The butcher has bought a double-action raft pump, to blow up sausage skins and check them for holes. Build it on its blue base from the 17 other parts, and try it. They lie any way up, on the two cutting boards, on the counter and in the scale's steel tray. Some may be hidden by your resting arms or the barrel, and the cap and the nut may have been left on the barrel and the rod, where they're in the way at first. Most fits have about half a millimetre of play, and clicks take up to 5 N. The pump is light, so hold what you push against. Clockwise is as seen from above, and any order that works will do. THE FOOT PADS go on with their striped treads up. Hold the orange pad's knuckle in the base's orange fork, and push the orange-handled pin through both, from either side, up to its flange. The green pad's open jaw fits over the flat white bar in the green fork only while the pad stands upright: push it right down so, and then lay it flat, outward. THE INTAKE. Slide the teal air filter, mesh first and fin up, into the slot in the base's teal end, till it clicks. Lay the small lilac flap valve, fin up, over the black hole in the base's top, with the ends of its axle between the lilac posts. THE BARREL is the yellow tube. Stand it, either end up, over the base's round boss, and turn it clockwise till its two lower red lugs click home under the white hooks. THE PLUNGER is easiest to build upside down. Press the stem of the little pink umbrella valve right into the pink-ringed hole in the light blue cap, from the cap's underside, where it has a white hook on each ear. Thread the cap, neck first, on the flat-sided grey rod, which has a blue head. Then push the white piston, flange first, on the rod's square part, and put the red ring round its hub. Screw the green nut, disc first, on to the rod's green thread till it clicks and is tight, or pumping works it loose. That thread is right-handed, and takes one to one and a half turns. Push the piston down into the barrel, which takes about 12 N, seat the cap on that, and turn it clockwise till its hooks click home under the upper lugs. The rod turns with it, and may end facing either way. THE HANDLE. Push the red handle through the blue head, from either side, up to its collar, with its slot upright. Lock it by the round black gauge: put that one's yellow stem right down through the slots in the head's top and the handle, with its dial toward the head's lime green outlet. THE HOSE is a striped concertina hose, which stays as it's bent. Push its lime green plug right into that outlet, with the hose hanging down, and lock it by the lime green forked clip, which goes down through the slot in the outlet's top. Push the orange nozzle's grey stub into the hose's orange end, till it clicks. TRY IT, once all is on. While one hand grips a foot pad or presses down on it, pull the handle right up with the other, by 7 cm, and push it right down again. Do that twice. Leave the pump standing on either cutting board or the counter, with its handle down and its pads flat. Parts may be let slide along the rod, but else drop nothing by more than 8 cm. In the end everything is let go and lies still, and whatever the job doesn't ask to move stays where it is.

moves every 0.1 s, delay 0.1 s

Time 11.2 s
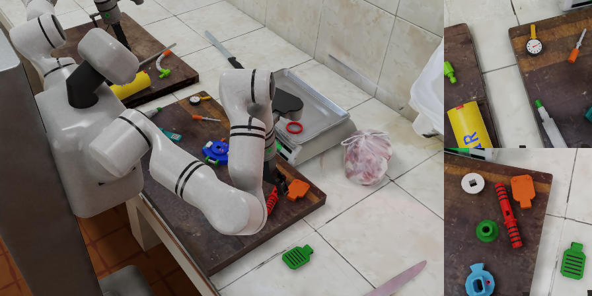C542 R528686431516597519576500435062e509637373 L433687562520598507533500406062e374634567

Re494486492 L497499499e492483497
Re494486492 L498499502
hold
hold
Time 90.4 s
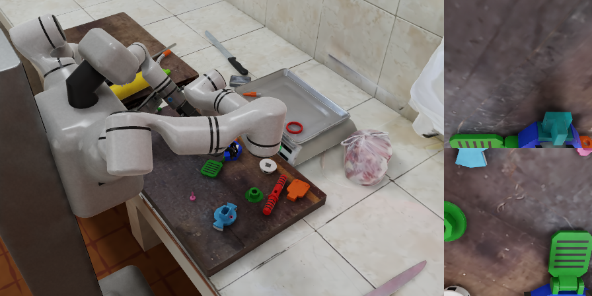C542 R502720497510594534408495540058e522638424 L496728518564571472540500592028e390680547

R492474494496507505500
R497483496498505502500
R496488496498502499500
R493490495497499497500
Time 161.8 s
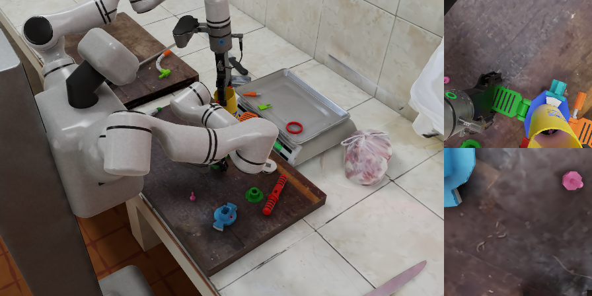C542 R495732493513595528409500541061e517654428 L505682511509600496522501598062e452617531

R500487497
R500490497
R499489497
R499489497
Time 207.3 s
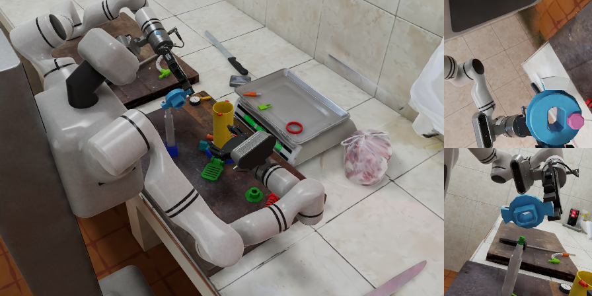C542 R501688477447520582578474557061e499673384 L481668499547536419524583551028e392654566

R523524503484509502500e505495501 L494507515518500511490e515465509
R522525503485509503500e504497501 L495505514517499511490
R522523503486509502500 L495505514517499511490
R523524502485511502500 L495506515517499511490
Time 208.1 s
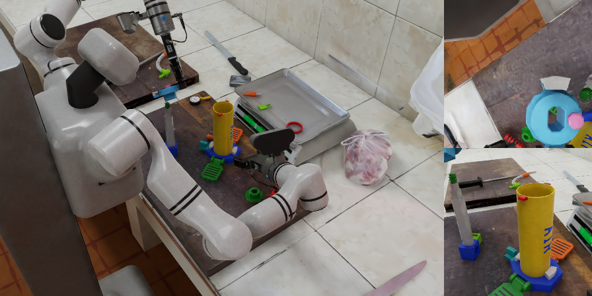C542 R520708479469552580594504534061e502668383 L476674510529581449496554584028e406625569

R523523503489514501500 L496504514516498510490
R522524503490514501500 L497504514516499510490e530481487
R521522502491513501500 L497505513515499509490e530486486
R513513502495508500500 L499503506510499506490
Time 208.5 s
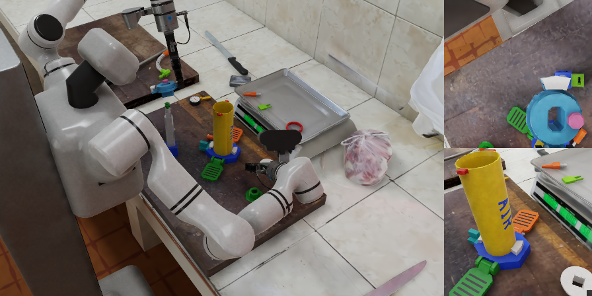C542 R529718480483563576599511513061e502667382 L474677517517594470486532594028e416616564

R510510502496507499500e498505503 L498503504508499505490
R510511502496508500500 L498504506508499505490
R509511502497507500500 L498503506507500505490
R508509501497505501500 L499502504506499504490
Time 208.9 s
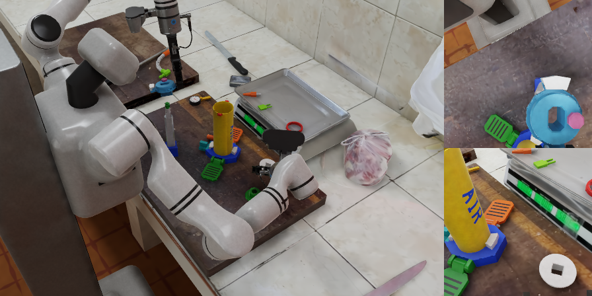C542 R534723481492568573599511501061e502668383 L473679520510598482483519597028e423612561

R506507501497504501500 L499502503505499503490
R503504501 L499503504505499503490
L499503506507499504490
L498503505507499505490
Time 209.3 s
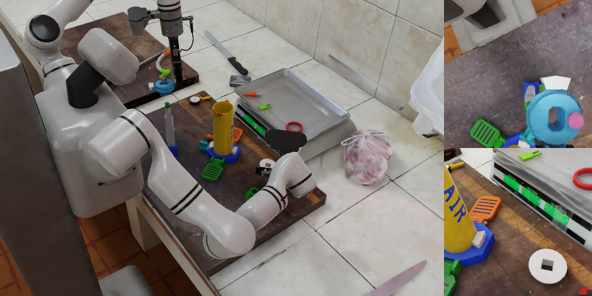C542 R536725481494570571599512496061e502669384 L472680522505599490481510598028e427611558

L498503504507499504490
L499503505506499504490
L500502502503500502490
hold
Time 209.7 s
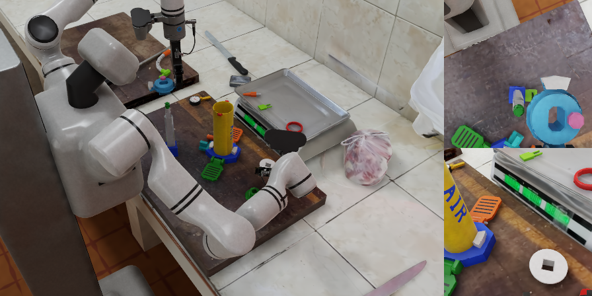C542 R536725481494570571599512496061e502669384 L472681524500600499479501598028e431609554

hold
hold
L502498489
L505496478
L505497476
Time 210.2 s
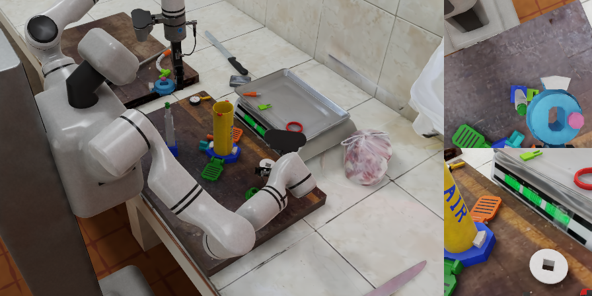C542 R536725481494570571599512496061e502669384 L472681521500600500478500598028e433609553

L504499481
L502505490
L501509495
L500512499
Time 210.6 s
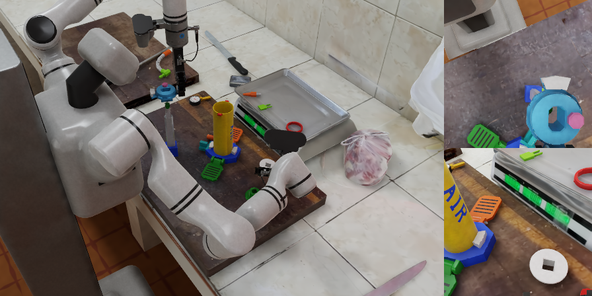C542 R536725481494570571599512496061e502669384 L474681515500600499479501598028e436609549

L500513500
L499516500
L499518500
L499518500
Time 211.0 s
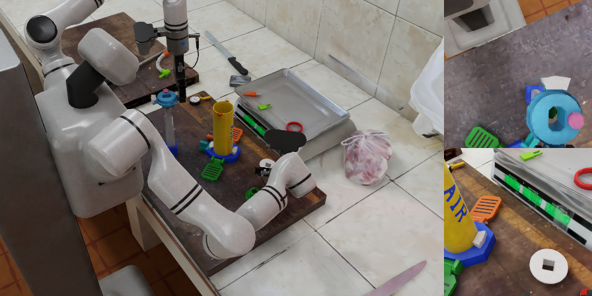C542 R536725481494570571599512496061e502669384 L474687515500600500479501598028e437611550

L499517500
L499515500
L499512500
L499508500
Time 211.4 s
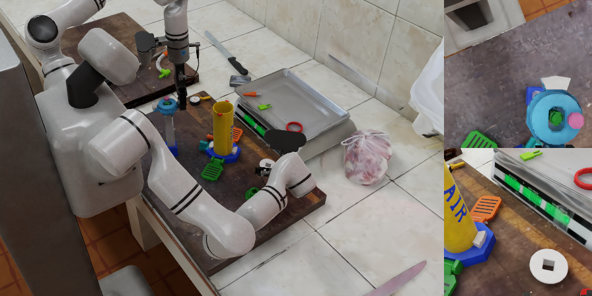C542 R536725481494570571599512496061e502669384 L474693515500600500479501598028e437615551

L499506500
L500506500
L500506500
L499506500
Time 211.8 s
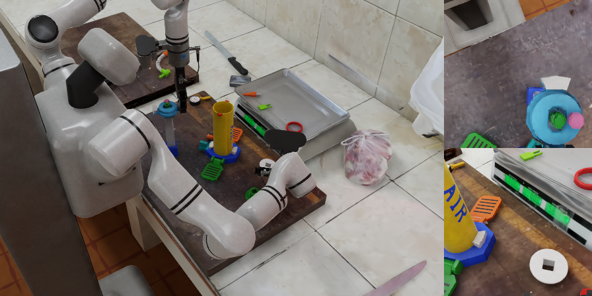C542 R536725481494570571599512496061e502669384 L474695515500600499479501598028e437616552

L499506500
L499508500
L500510500
L500516500e503515501
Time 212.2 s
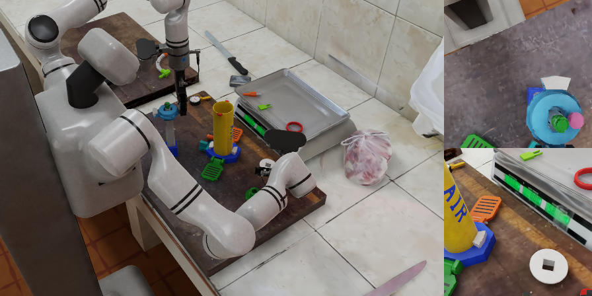C542 R536725481494570571599512496061e502669384 L474698515500600500479501598028e438618552

L500521500e503518501
L498525498
L498527499
L499527499
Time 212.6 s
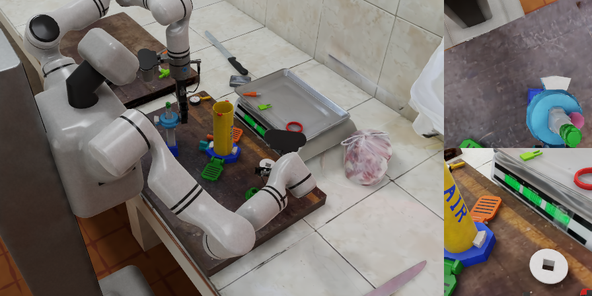C542 R536725481494570571599512496061e502669384 L474706515500600500479500598028e438623553

L499524499
L499517498
L499514499
L499513499
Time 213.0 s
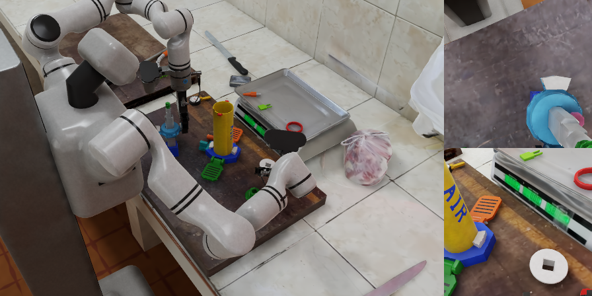C542 R536725481494570571599512496061e502669384 L474714515500600500479500598028e438629553

L499512499
L499510499
L499506500
L499506500
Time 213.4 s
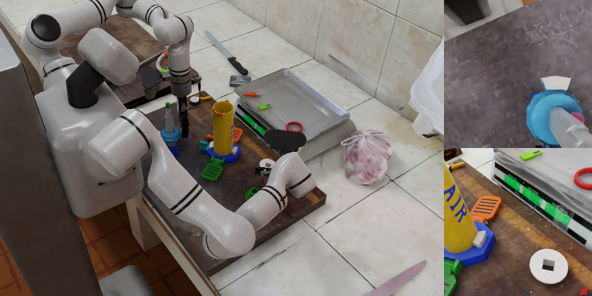C542 R536725481494570571599512496061e502669384 L474718515500600500479500598028e439631553

L499507500
L499508500
L499508500
L499505500
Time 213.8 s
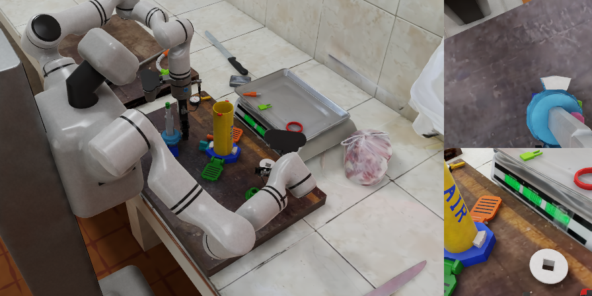C542 R536725481494570571599512496061e502669384 L474721515500600500479501598028e438632553

L499502500
hold
hold
hold
L500500500501500500514
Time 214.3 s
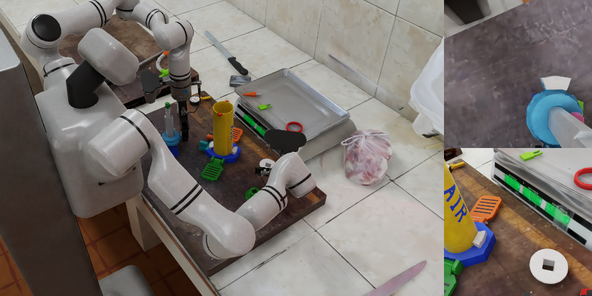C542 R536725481494570571599512496061e502669384 L474722515500600499479501598028e438633553

L500500500501500500510
L500500499500500500507
hold
hold
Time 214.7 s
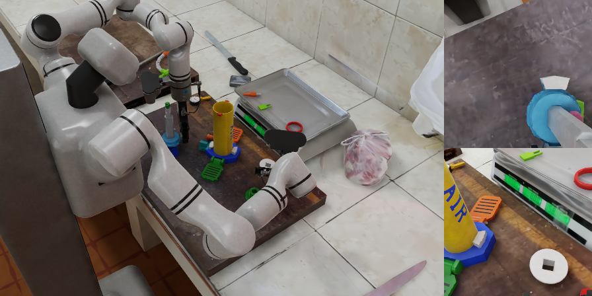C542 R536725481494570571599512496061e502669384 L474722515500600500479500598037e439633553

hold
L501489500
L501481500
L502480501
L504485502500500504500
L506488502499500507500
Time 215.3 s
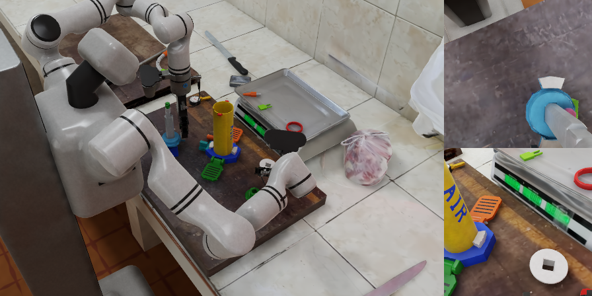C542 R536725481494570571599512496061e502669384 L474717515500600500479500598037e439630553

L508490501498499507500
L505493500498499505500
L505495499499499505500
L505495499499500506500
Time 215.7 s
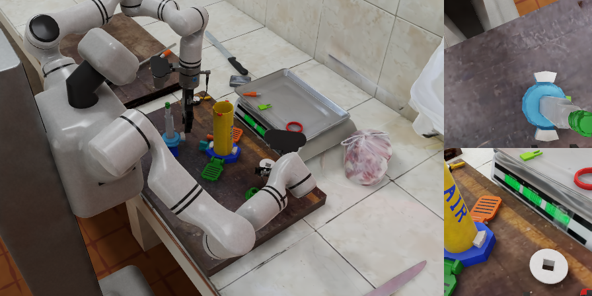C542 R536725481494570571599512496061e502669384 L476713516490599498479500598037e443628548

L506495499498500507500
L505496500498499507500
L504497500499499505500
L502499499
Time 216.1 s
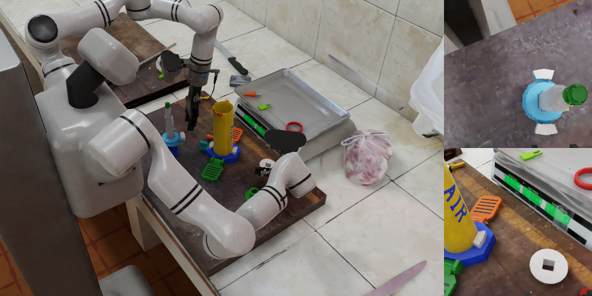C542 R536725481494570571599512496061e502669384 L478711516481598496479500598037e447628543

hold
hold
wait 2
R501500513501498500500
R501500525501496500500
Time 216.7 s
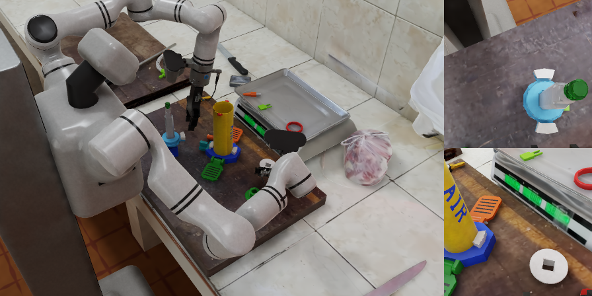C542 R536725481494570571599512496061e503669385 L478711516480598496479500598037e448628541

R500499521501497500500
R499505516501498500500
R500512513501498500500
R499512514
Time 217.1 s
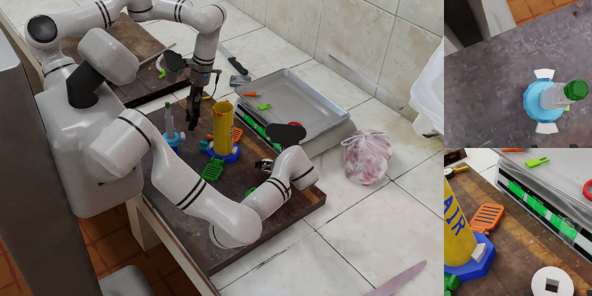C542 R536727489491569572599512500061e505670391 L478711516480598496479500598037e448628541

R500506509
R499505507
R500506507
R499507507
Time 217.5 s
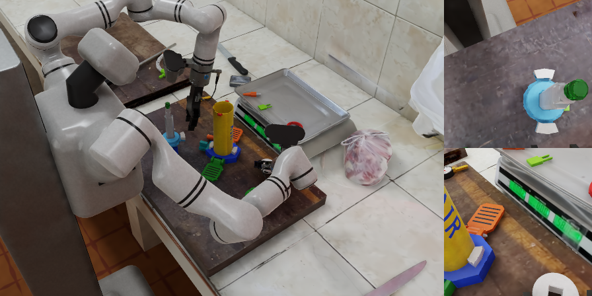C542 R536730492491569572599512501061e506671394 L478711516480598496479500598037e448628541

R500506506
R500504503
R500503503
R500504504
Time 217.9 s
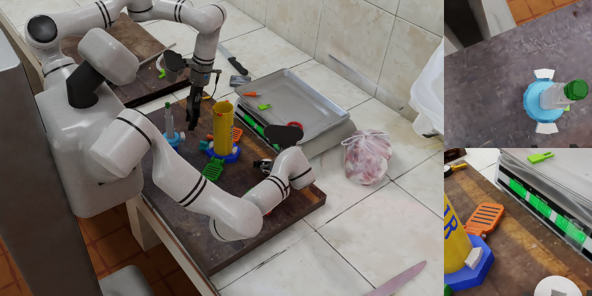C542 R536732494491569572599512501061e506672396 L478711516480598496479500598037e448628541

R499505506
R500504504
R500501502500499500475
R501500500500499500475
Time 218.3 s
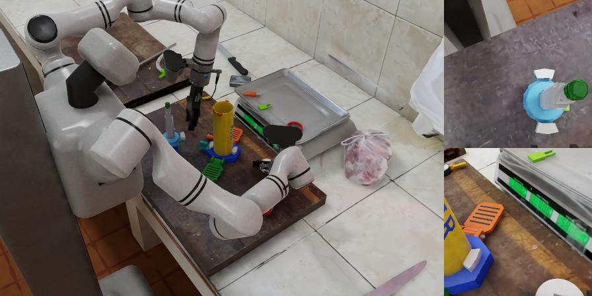C542 R535733496491569572599512501056e506673398 L478711516480598496479500598037e448628541

R500500500500500500484
R501500500500500500487
R500500500500500500487
R500500500500500500487
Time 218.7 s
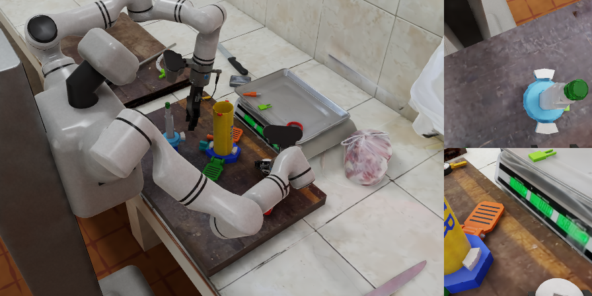C542 R536733496490569572599512502050e506673398 L478711516480598496479500598037e448628541

hold
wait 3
R500483501501501501490 L506485501497502494511
R500466502501501502490 L513469503493503487511
R500458508505503506490 L517460506491503483507
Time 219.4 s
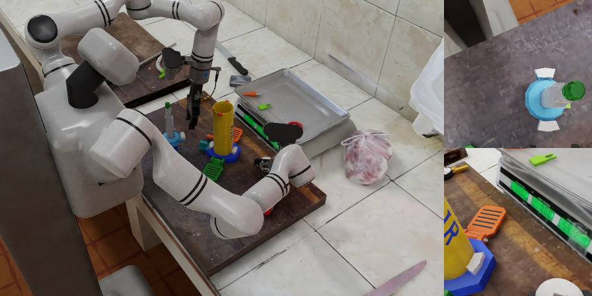C542 R535731496490568572599514501050e506672397 L479709515482598494481502598041e448627542

R498460513509505510490 L517461509492503483500
R495464516510506513490 L517466508492503482500
R495467516510506514490 L518470508492503482500
R497482510503514525490 L517477508492503483500
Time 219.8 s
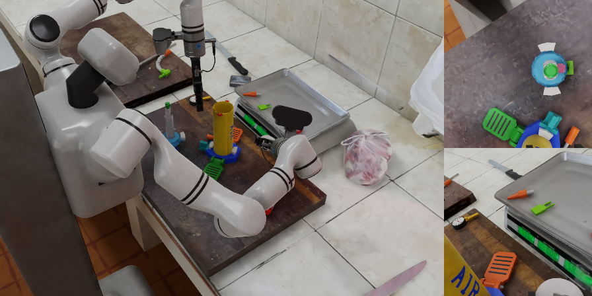C542 R534713502486557581596528496050e508670396 L487692516508598480491521597047e435622555

R499495503496522535490 L517482507493502482500
R500501500493524537490 L516489507493502482500e469520520
R501500500493524537490 L515492507493503482500e470525517
R501500500493523537490e499502502 L515498508493502483500
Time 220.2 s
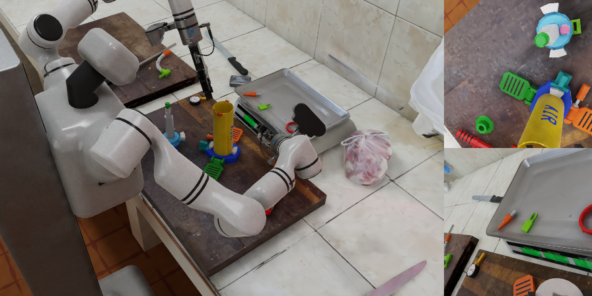C542 R533710503485553583564570467050e508670397 L495685518531590468503532595047e423626563

R501499500493523537490e499502503 L515499507493502483500
R498487507500515527490 L516499507494502482500
R496474513507507516490 L516499505493502482500
R495467517510504515490 L515499505493502482500
